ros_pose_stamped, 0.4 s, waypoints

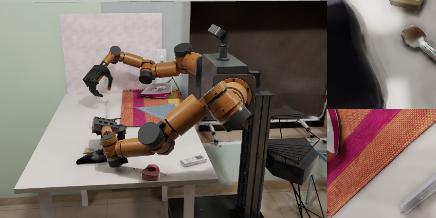R 597 -503 128, -52 -8 -85, -85 -3 52, 59, tips -96 -72 151, -108 -131 154, -83 -148 152, -38 -90 41, -19 -109 34. L 550 67 5, 5 -2 -100, 66 -75 5, 13, tips -95 84 138, -82 93 135, -56 107 136, -37 91 43, -19 109 34. Camera 435 1773 820, -10 -93 -34, -99 11 0
right_pose: {position: {x: 0.5975, y: -0.5025, z: 0.1284}, orientation: {x: 0.699, y: -0.661, z: -0.168, w: 0.216}}
right_gripper: {position: 0.0594}
right_thumb: {thumb_x: -0.0962, thumb_y: -0.0719, thumb_z: 0.1509}
right_index: {index_x: -0.1084, index_y: -0.1314, index_z: 0.1543}
right_middle: {middle_x: -0.0834, middle_y: -0.1485, middle_z: 0.1519}
right_ring: {ring_x: -0.0375, ring_y: -0.0904, ring_z: 0.0414}
right_little: {little_x: -0.0192, little_y: -0.1091, little_z: 0.0343}
left_pose: {position: {x: 0.5500, y: 0.0672, z: 0.0046}, orientation: {x: 0.934, y: 0.356, z: 0.019, w: 0.019}}
left_gripper: {position: 0.0125}
left_thumb: {thumb_x: -0.0947, thumb_y: 0.0838, thumb_z: 0.1384}
left_index: {index_x: -0.0817, index_y: 0.0930, index_z: 0.1355}
left_middle: {middle_x: -0.0558, middle_y: 0.1072, middle_z: 0.1360}
left_ring: {ring_x: -0.0369, ring_y: 0.0905, ring_z: 0.0426}
left_little: {little_x: -0.0186, little_y: 0.1092, little_z: 0.0340}

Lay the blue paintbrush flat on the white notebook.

right_pose: {position: {x: 0.5975, y: -0.5025, z: 0.1285}, orientation: {x: 0.699, y: -0.661, z: -0.168, w: 0.216}}
right_gripper: {position: 0.0583}
right_thumb: {thumb_x: -0.0962, thumb_y: -0.0720, thumb_z: 0.1508}
right_index: {index_x: -0.1090, index_y: -0.1321, index_z: 0.1543}
right_middle: {middle_x: -0.0834, middle_y: -0.1484, middle_z: 0.1519}
right_ring: {ring_x: -0.0376, ring_y: -0.0906, ring_z: 0.0417}
right_little: {little_x: -0.0193, little_y: -0.1093, little_z: 0.0344}
left_pose: {position: {x: 0.5347, y: 0.0099, z: 0.0038}, orientation: {x: 0.896, y: 0.444, z: 0.020, w: 0.017}}
left_gripper: {position: 0.0112}
left_thumb: {thumb_x: -0.0939, thumb_y: 0.0840, thumb_z: 0.1381}
left_index: {index_x: -0.0820, index_y: 0.0927, index_z: 0.1341}
left_middle: {middle_x: -0.0557, middle_y: 0.1072, middle_z: 0.1360}
left_ring: {ring_x: -0.0372, ring_y: 0.0908, ring_z: 0.0423}
left_little: {little_x: -0.0187, little_y: 0.1094, little_z: 0.0340}
